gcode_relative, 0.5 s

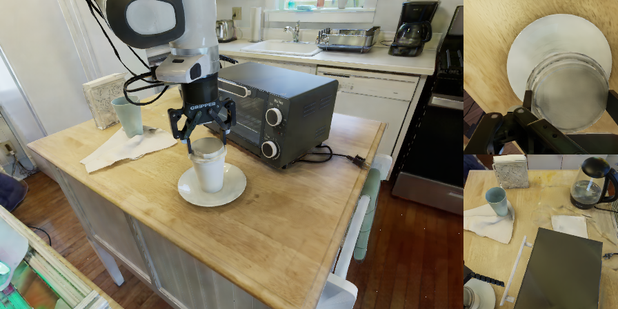R 399 -241 122, 0 -1 -100, 82 -58 0, 78. Camera 24 -564 413, 70 47 -54, 54 -84 -4

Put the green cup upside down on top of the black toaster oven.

G91 G1 X0.9 Y3.0 Z29.1 A0.4 B-0.3 C0.0 S88.0
